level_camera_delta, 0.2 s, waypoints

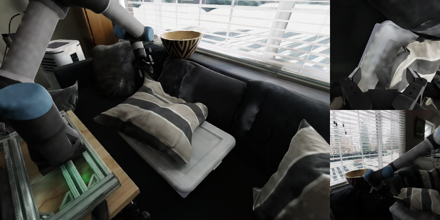R -145 447 966, 26 83 -49, 85 -44 -29, 81. Camera 781, -3 61 79, 100 5 0

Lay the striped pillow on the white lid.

R490467516500500500499
